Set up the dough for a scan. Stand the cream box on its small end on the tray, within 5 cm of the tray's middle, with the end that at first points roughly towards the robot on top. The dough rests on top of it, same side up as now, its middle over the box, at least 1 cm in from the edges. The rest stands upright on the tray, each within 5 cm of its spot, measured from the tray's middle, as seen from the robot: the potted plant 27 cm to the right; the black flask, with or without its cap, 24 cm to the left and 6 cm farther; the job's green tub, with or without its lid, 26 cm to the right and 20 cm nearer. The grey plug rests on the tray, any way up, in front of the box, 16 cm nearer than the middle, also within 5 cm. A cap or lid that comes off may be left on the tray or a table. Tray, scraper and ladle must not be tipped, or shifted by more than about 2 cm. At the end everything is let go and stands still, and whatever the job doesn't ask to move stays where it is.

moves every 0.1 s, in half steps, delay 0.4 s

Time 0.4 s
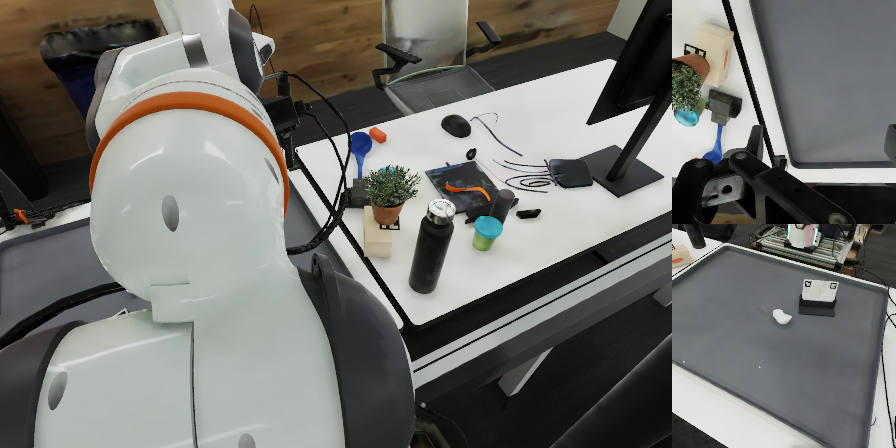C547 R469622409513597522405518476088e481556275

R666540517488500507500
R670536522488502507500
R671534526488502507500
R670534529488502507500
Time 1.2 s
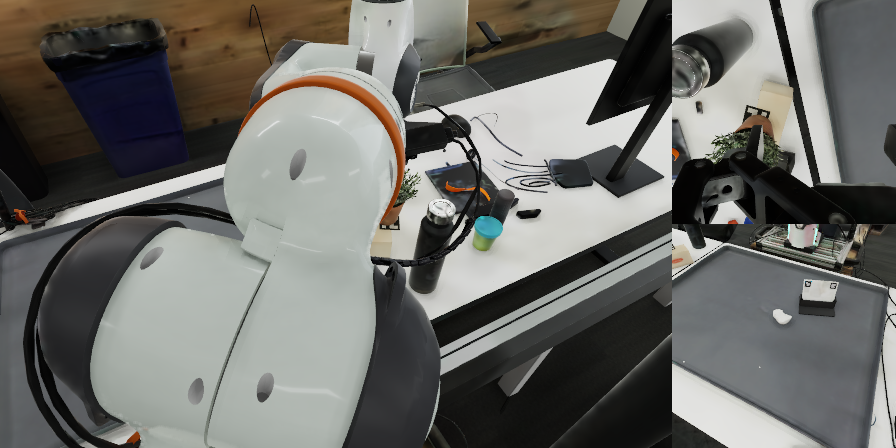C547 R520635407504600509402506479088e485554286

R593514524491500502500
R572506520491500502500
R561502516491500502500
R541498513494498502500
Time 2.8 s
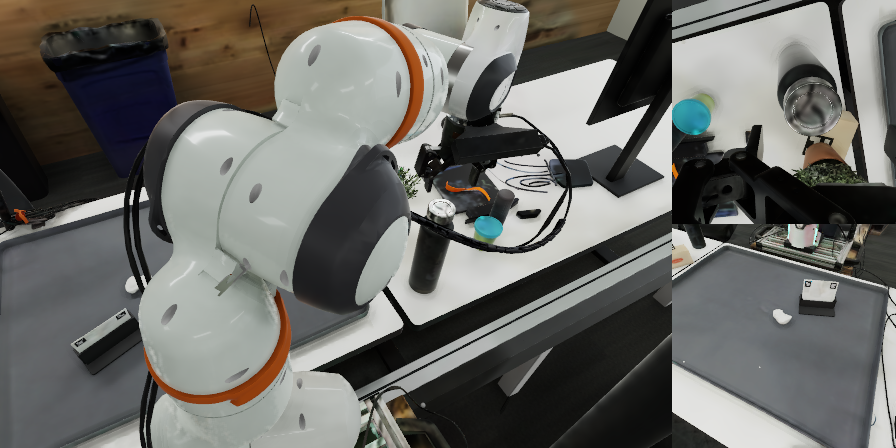C547 R552642411500600500402500481088e484555313

hold
R500514503
R499532506
R500548510
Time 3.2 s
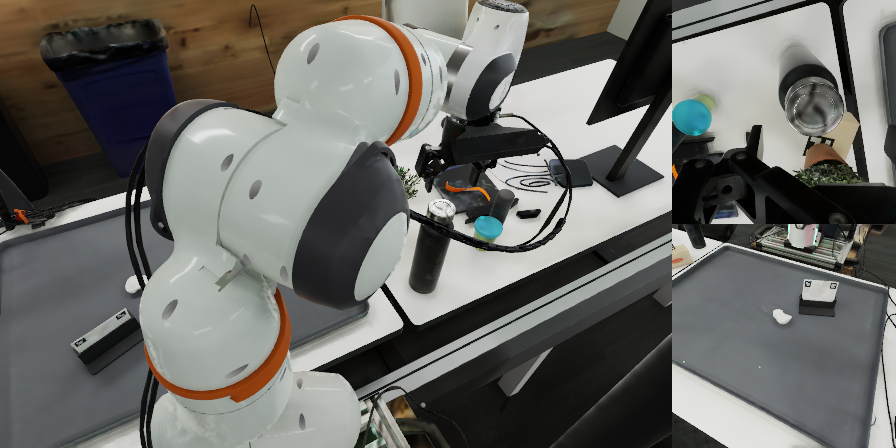C547 R552642411500600500402500481088e484555315

R501560512
R503564513
R503564510
R501558504
R501554502
R499548498
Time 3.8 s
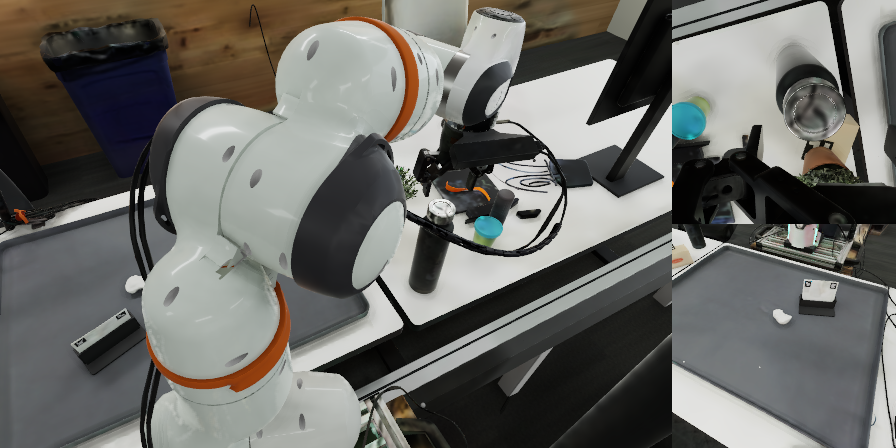C547 R552647412499600499402498481088e484556317

R499544498
R496540498
R496538498
R496536498
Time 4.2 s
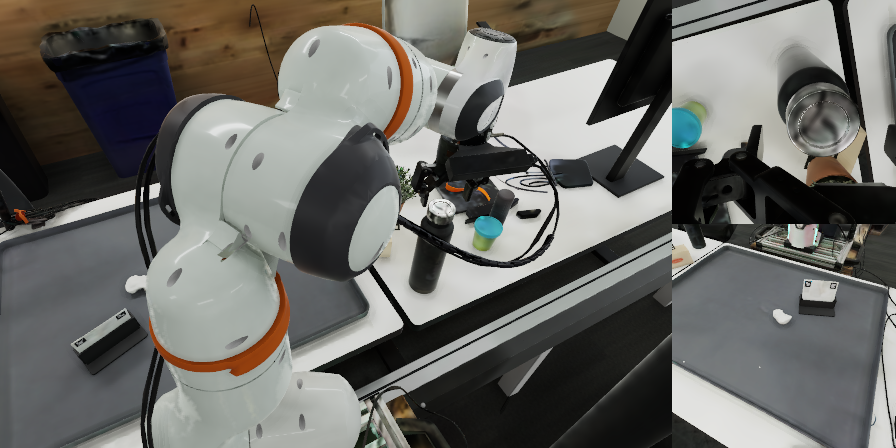C547 R552655412499600498402498481088e484557321

R497534500
R497526500
R497518502
R497512502
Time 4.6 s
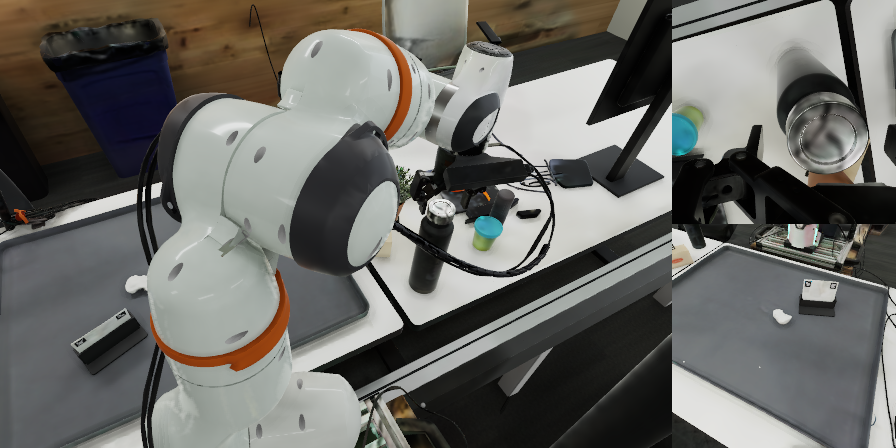C547 R552660412499600498402498481088e483557322

R497510502
R497510502
R497510502
R496508501
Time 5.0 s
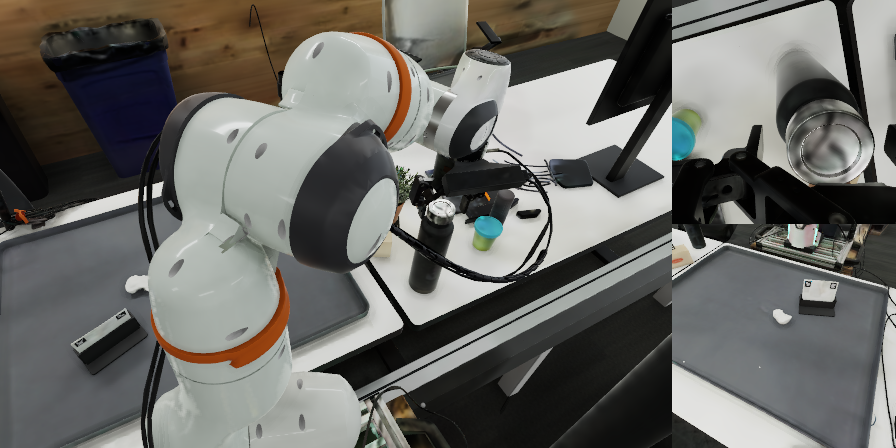C547 R552662411499600498402498481088e483557323

R493504501
R493500501
R493496501
R494494499
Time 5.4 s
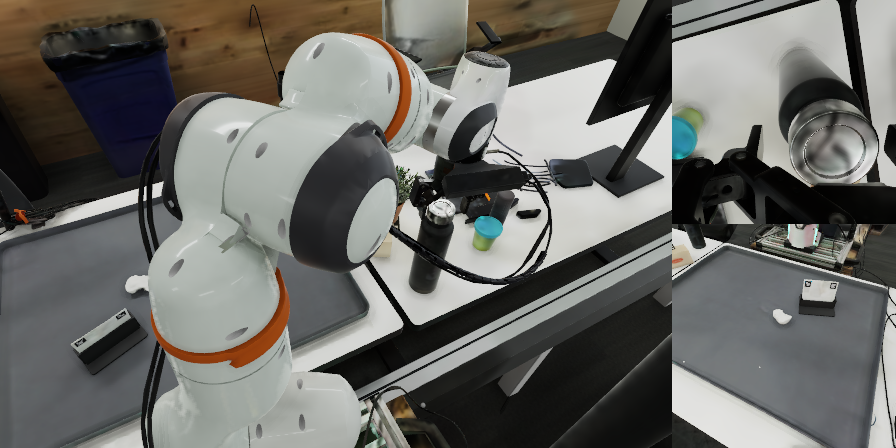C547 R552663412500600499402500481088e483557323

R496494498
R499496498
hold
hold
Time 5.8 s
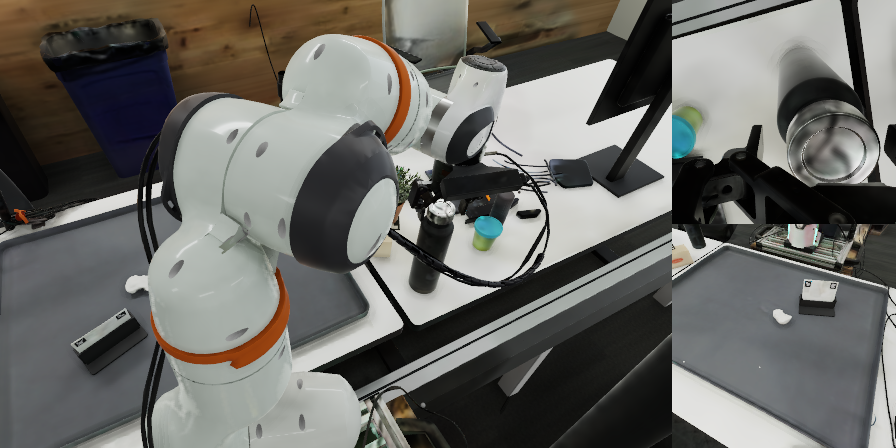C547 R552663412500600500402500480088e483557322

hold
hold
R502502499499500498460
R502500499499500498460
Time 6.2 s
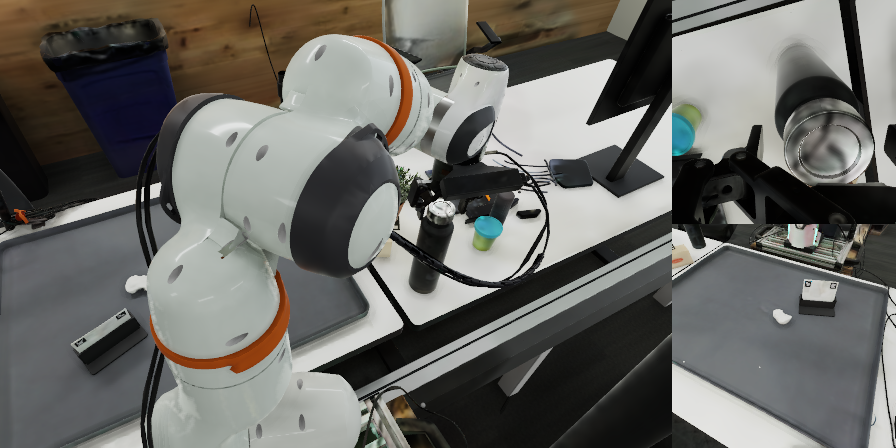C547 R551663412500600501402500480088e484557321

R502500499499500498460
R503500500499500498460
R503500500499500498460
R502498499499500498460
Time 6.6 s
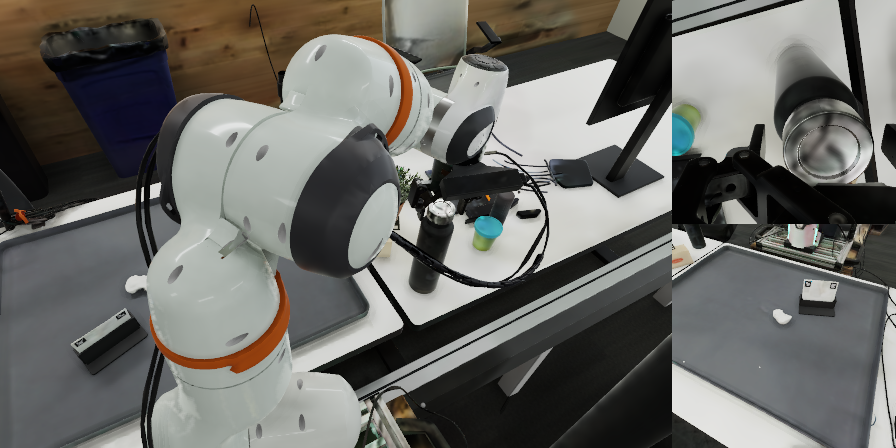C547 R551663412499600501402500480076e484557321

R502484499499500498460
R502470499499500498460
R502448499
R500426500
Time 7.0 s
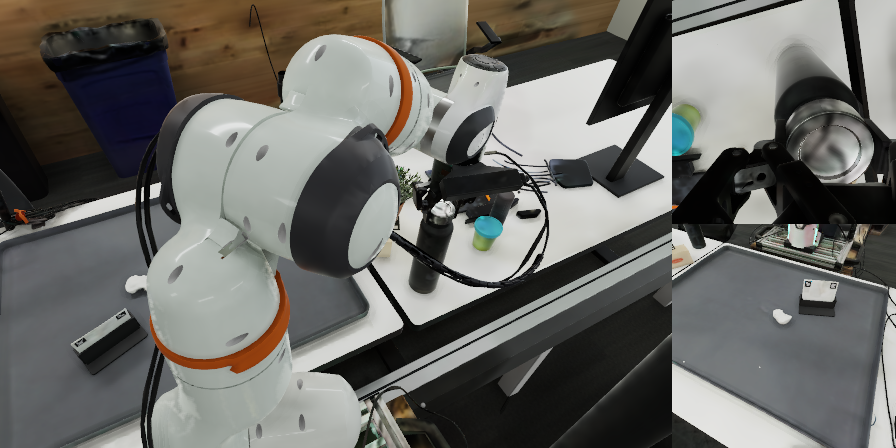C547 R551663412499600501402500480057e484557321

R498418501
R498418501
R498438501
R500458500
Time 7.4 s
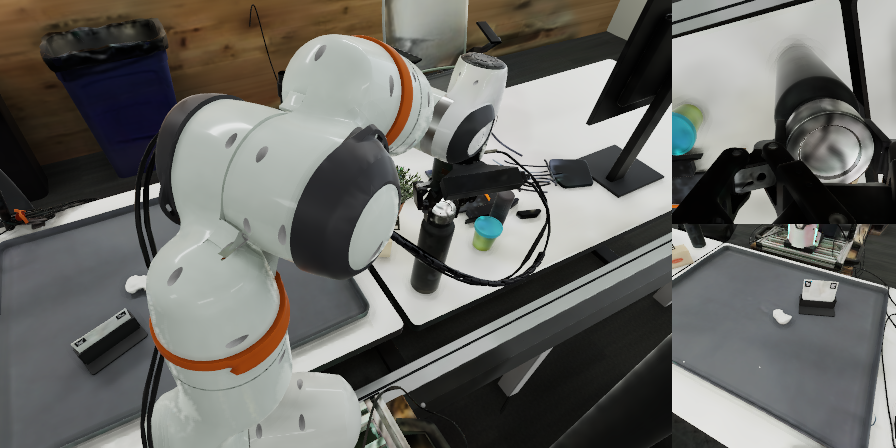C547 R552661412501600500402501480057e484556320

R500472500
R500478500
R500478500
R500478500
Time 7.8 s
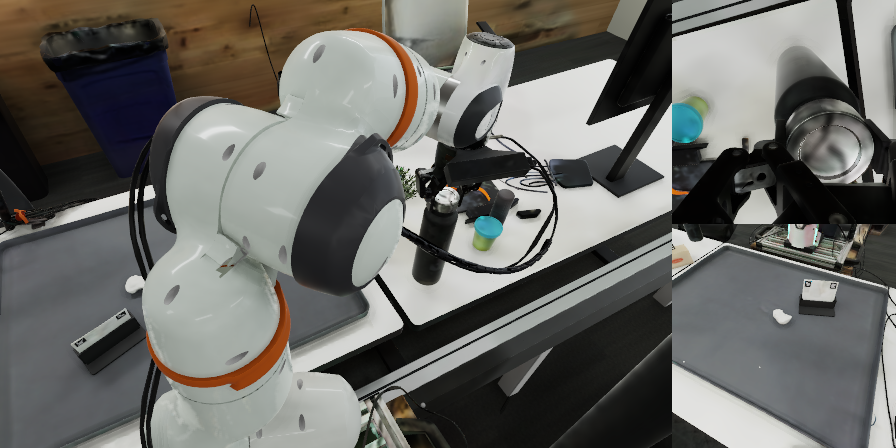C547 R552653412500600501402501479057e484555317

R500480503
R500486503
R500492503
hold
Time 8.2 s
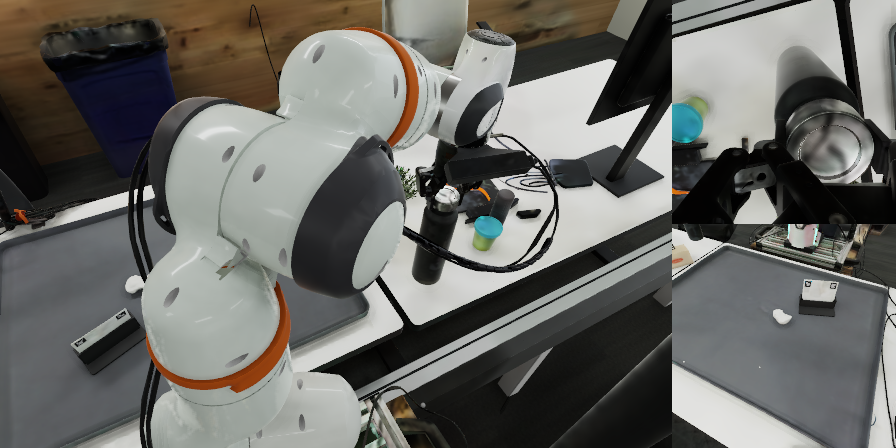C547 R552652411500600501402500480057e484555316

hold
hold
hold
R474498500500498500490
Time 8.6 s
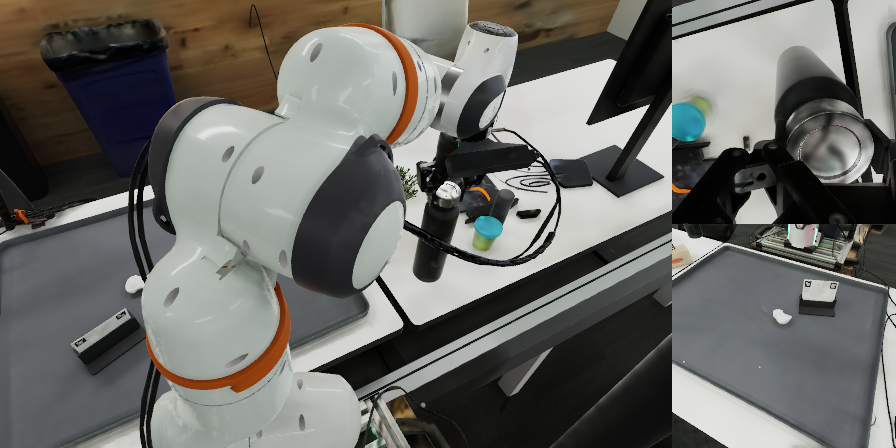C547 R552650412500600500402500480057e484555316

R450496501500494500490
R407490502500488500490
R372486502501484502490
R341482498502478503490
R324480493504476505490
R316482487504474505490
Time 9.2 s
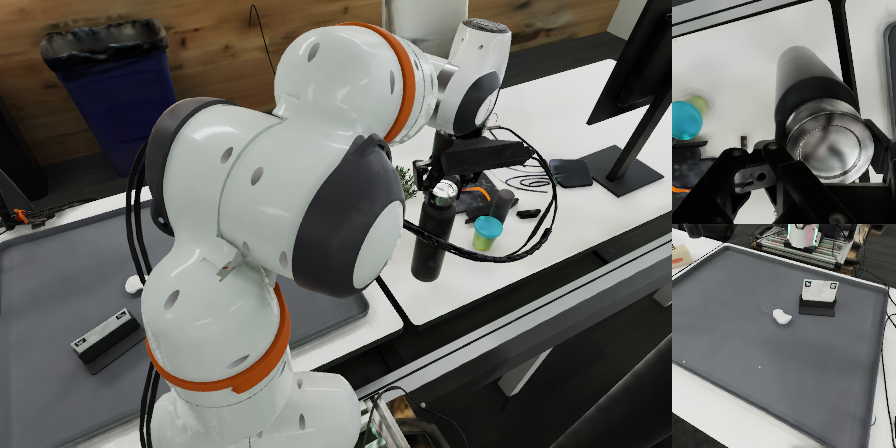C547 R549650413501600499402501479057e484555315

R316484482504474505490
R319488480504474502490
R320492479504474502490
R322496477502474503490
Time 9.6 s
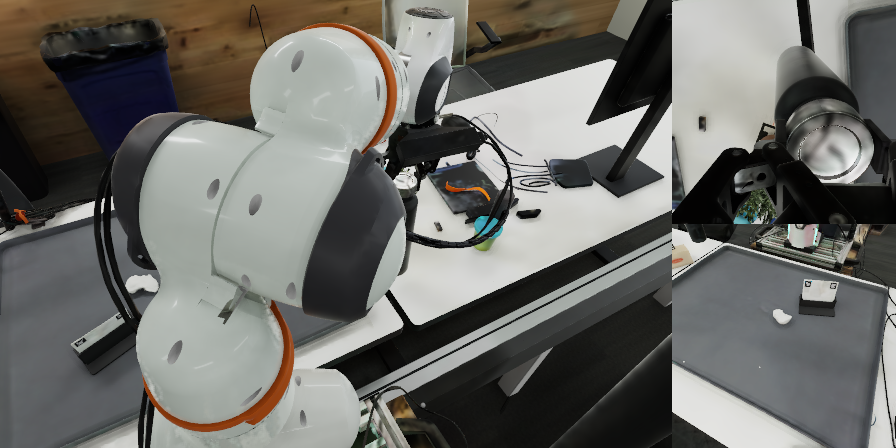C547 R527646415501600498405501469057e482554307

R323498476502474503490
R326502476501474502490
R326504476501474502490
R325506475500472503490
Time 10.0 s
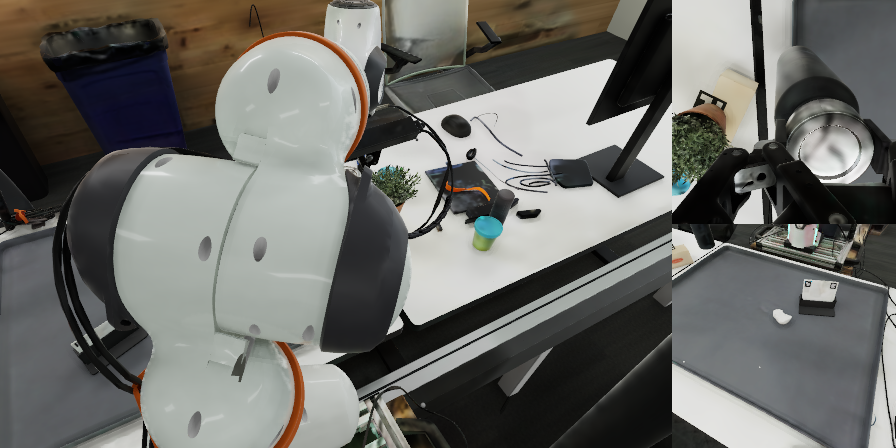C547 R495643415501600499411501455057e482553298

R323508476501472504490
R322510475499474506490
R322512475499474506490
R323514479499474506490
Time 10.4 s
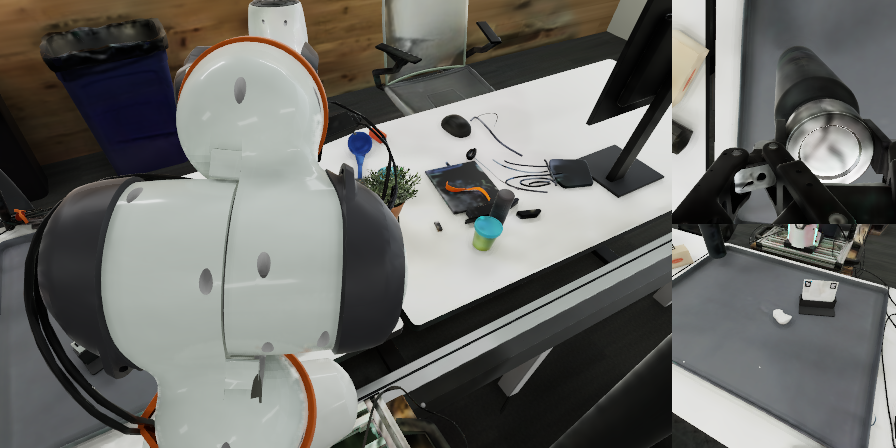C547 R468642413503600500418502442057e480553295

R324518483498474507490
R322518490498476507490
R318516498499476506490
R314516504499474506490
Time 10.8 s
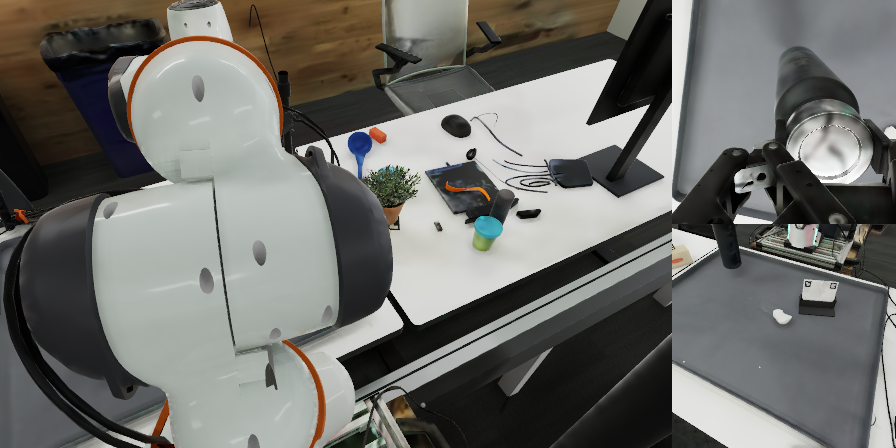C547 R441642408503600501428502431057e478553297

R313518505499474506490
R310518504499474506490
R308520506497476505490
R308518506497476505490
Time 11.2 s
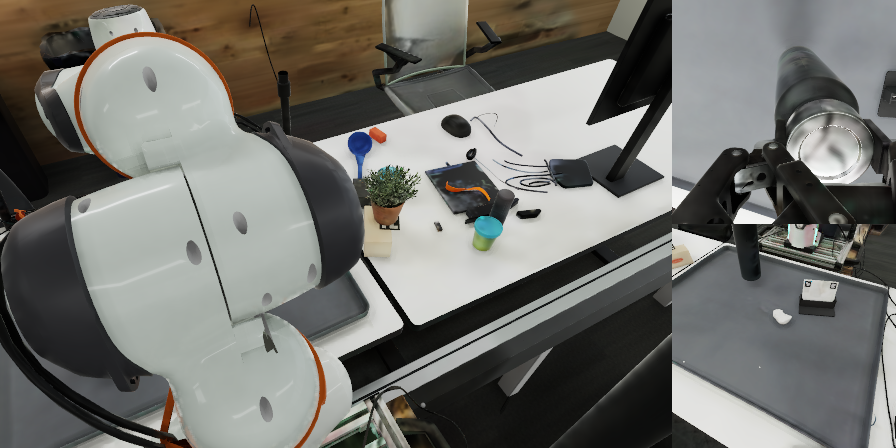C547 R416643404502600501438502421057e473553301

R306518505497474505490
R307520504495474504490
R308520501495474504490
R309522500494474502490
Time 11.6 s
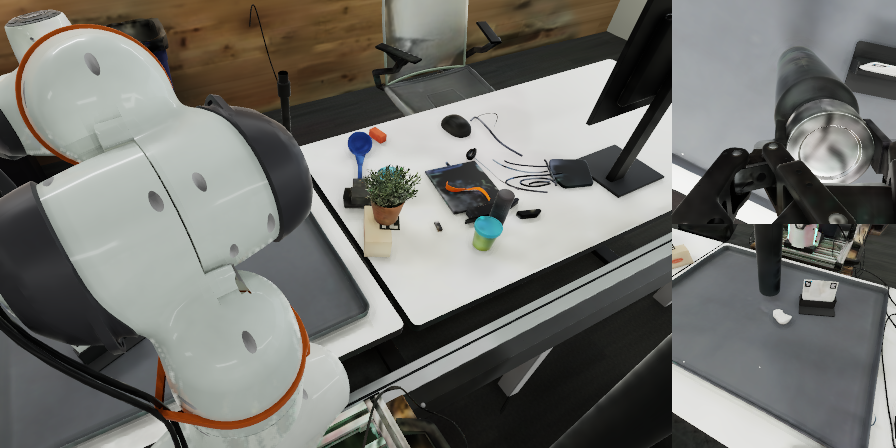C547 R392644401502600502449503414057e465554308

R312522500494474499490
R330530504494478499490
R345536510496480498490
R379546514497484500490
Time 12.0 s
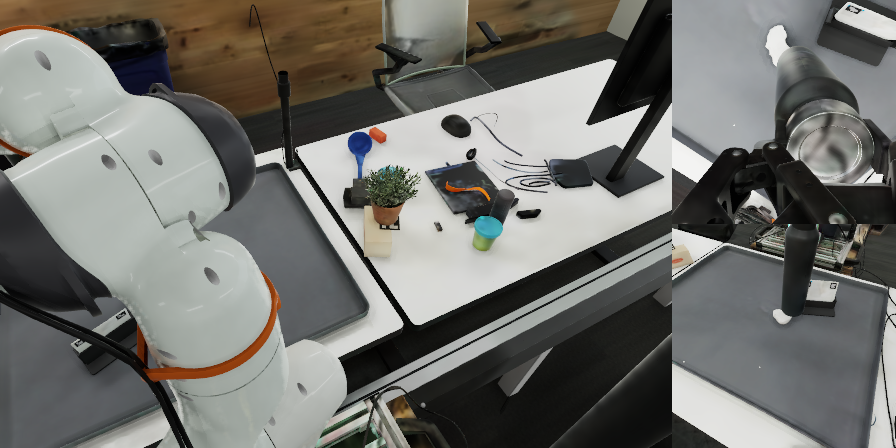C547 R365645399500600502461502408057e453558318

R403552515497488500490
R436554515497492500490
R458554515497494500490
R476546511
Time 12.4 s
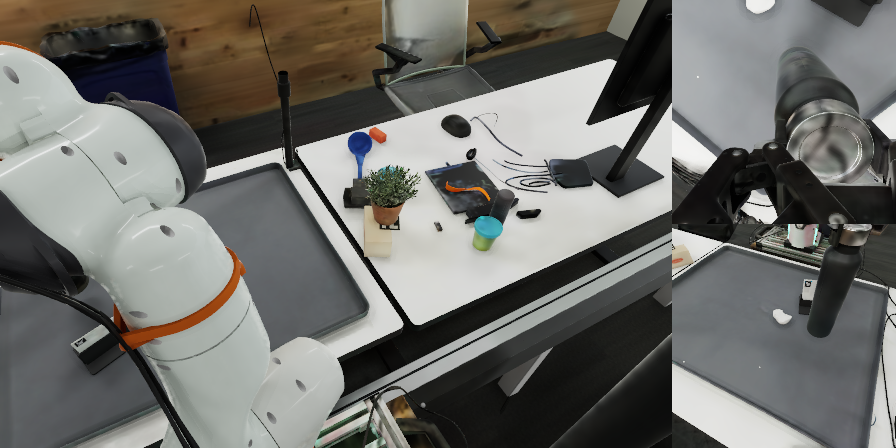C547 R339648396500600501474501404057e439566327

R485542510
R486534508
R486530508
R485524510
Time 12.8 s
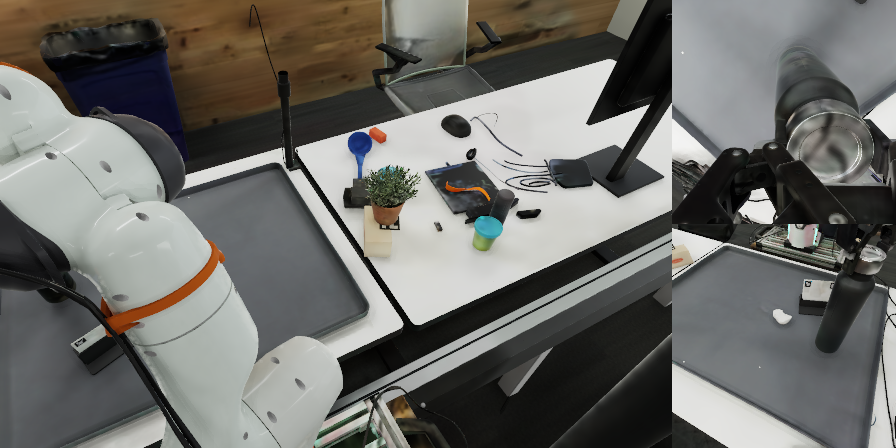C547 R332654397501600500476500403057e432572331

R486520508
R486518508
R486516508
R486516508
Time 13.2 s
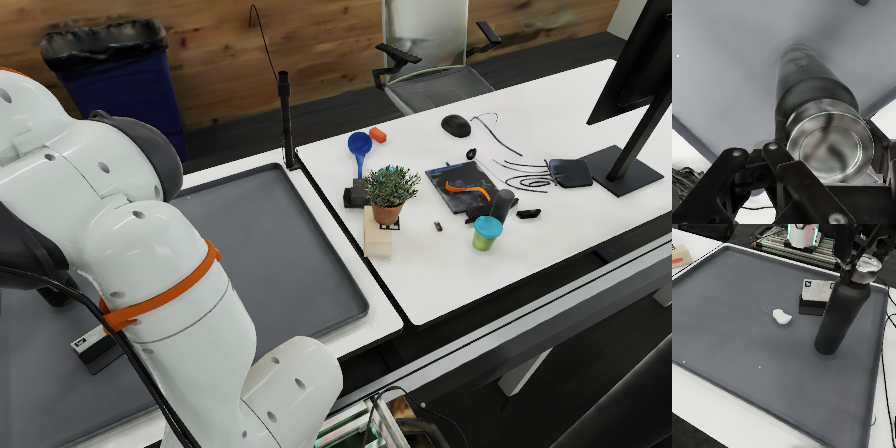C547 R332658397502600499476500403057e431573332

R486516508
R489514506
R494510505
R497504502
hold
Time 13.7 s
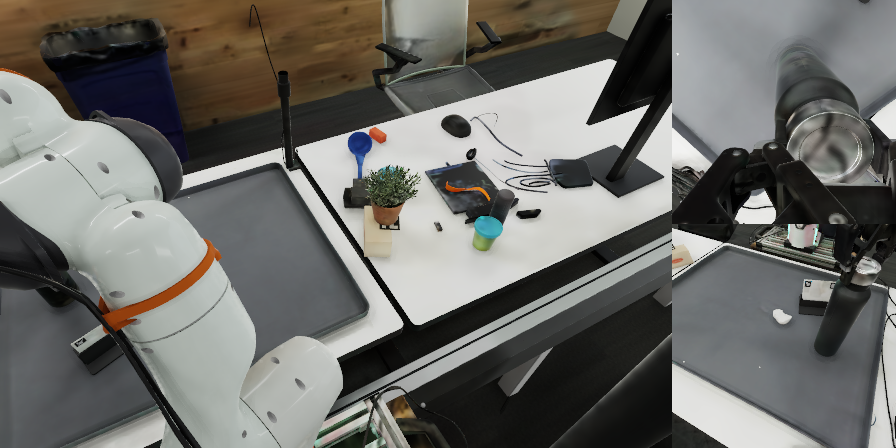C547 R331658398501600500476500403057e431573333

hold
hold
hold
R500498500500500500532
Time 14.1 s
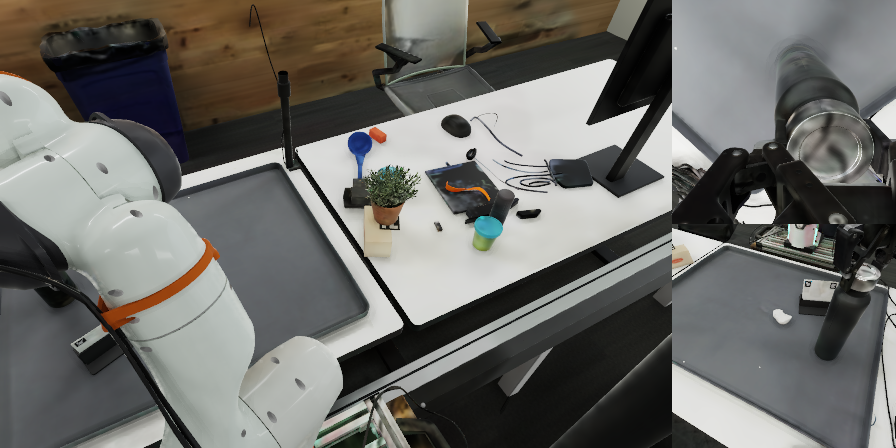C547 R330660398500600500477500403057e430574333

R500498500500500500532
R500498500500500500532
R503502498499500498524
R506508495499500498515
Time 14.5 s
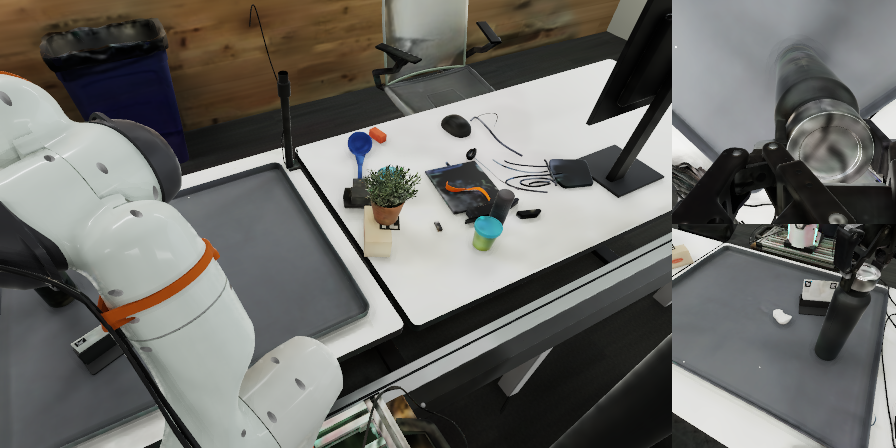C547 R330660398500600500477500403057e430574333

R506510495498500497507
R506510495
R506510495
R506508495
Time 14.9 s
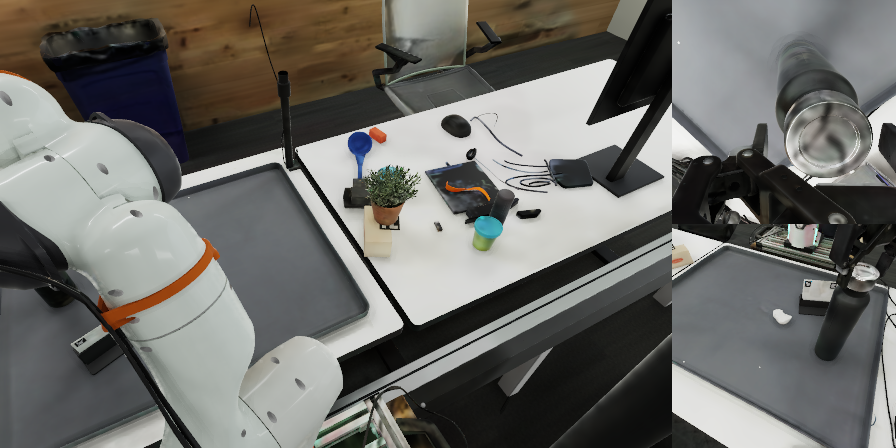C547 R329659399499600501477501403089e430574333

R505504496
R503500498
hold
hold
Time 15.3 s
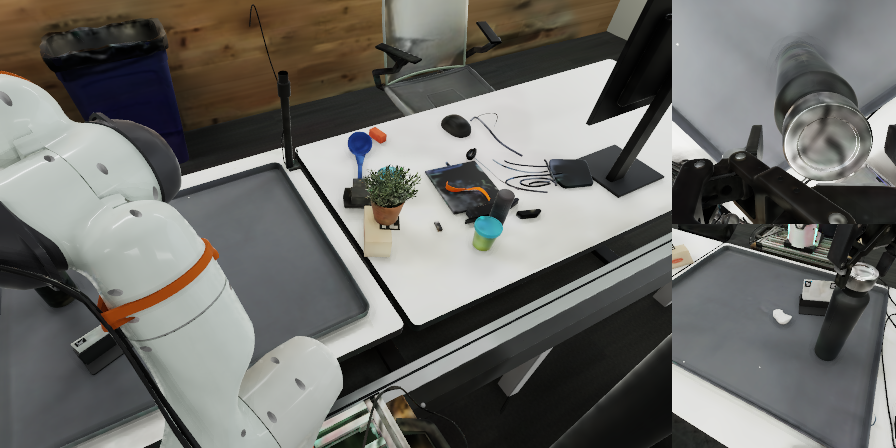C547 R330660399500600500477500403089e430574333

hold
hold
R502470499
R503444500
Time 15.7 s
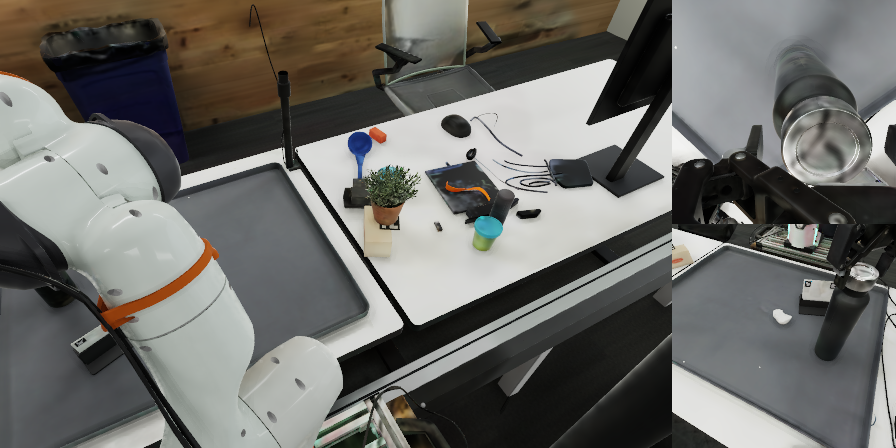C547 R330660398501600500478500403089e430574333

R543428512502498493500
R584422523502494486500
R631458537503490478500
R661494546505488471500
R678528548504486466500
R686546542504484463500
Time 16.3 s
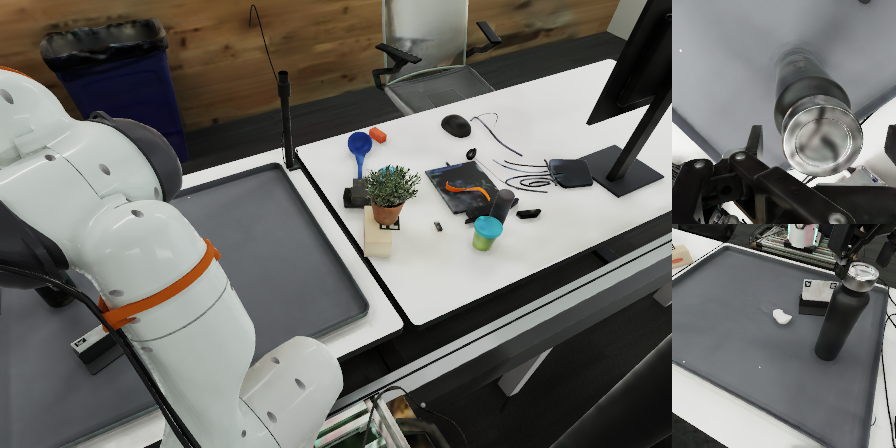C547 R334653399504600499479500402089e432573333

R688548538503484465500
R688544535504484466500
R690538534504484466500
R688536532504484466500
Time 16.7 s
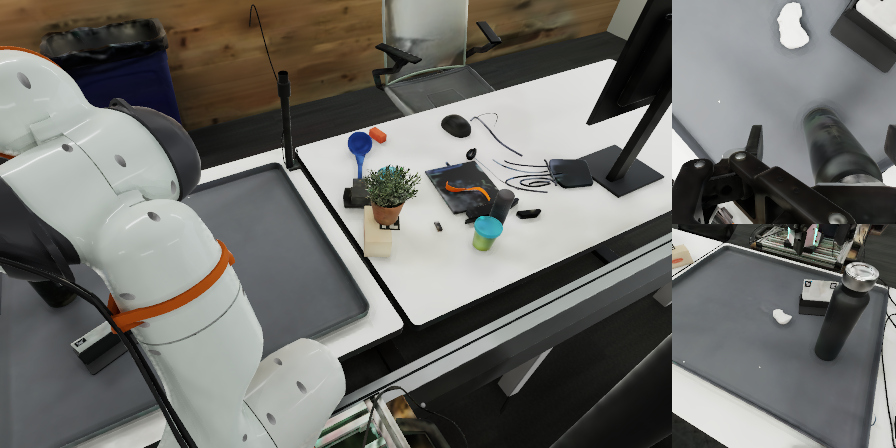C547 R355653406517599501484503401089e437569332

R687536534505482468500
R682538535505482468500
R679540537506482469500
R676542540508482471500
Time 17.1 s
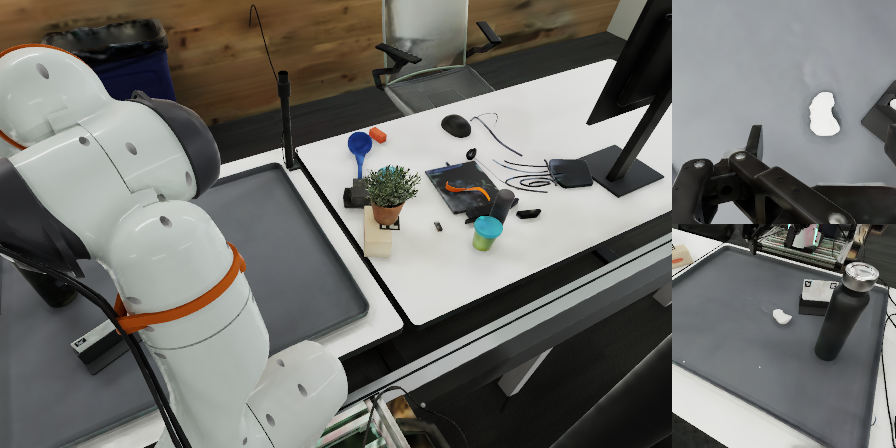C547 R382661414536593503493506400089e442566332

R675542541506480472500
R673542539506480472500
R673542539505480471500
R671542539505480471500
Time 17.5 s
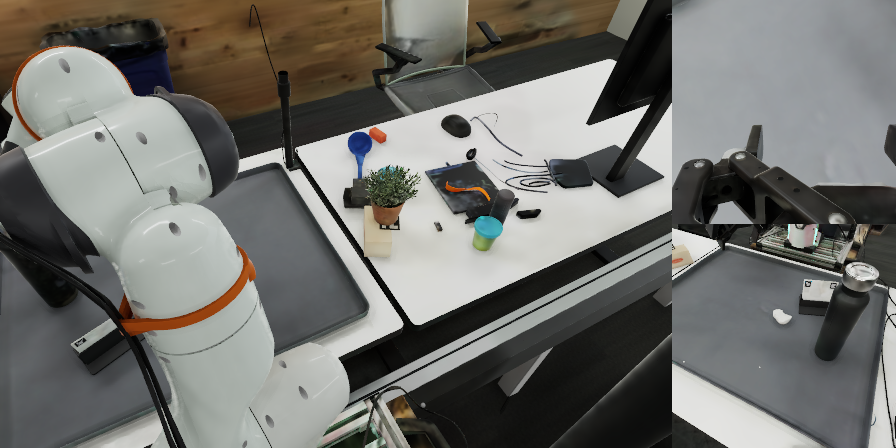C547 R414668422555583508503507400089e447564332

R669544540503480472500
R667546541503482472500
R666548543503482472500
R666552545503482472500
